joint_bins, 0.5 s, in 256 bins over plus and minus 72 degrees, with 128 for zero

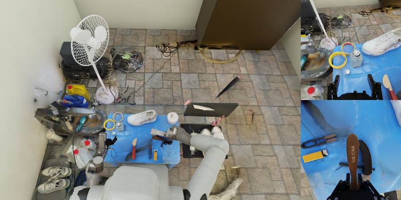R joints 74 38 -124 -85 55 33 14, 369 -173 78, 5 16 -99, 96 -29 0, 19. L joints 36 13 2 -120 -10 29 1, 366 240 194, 81 -11 -58, -12 -99 1, 70. Camera 70 -48 1410, 45 -1 -89, 1 -100 1

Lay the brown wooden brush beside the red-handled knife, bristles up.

138 122 111 129 75 96 150 0 128 128 128 128 128 128 128 255
